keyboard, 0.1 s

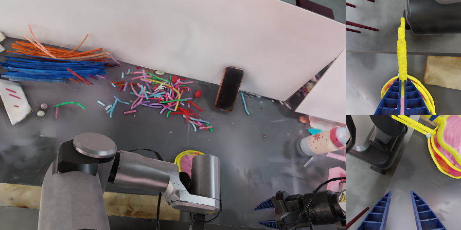R 564 772 12, -41 91 -10, -36 -6 93, 38. L 352 801 29, 32 93 -16, -94 34 9, 4. Camera 865, 30 88 37, 95 -32 0

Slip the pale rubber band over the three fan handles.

R> d6 r1 e4 j1 L> d6 f4 w2 l1 x4
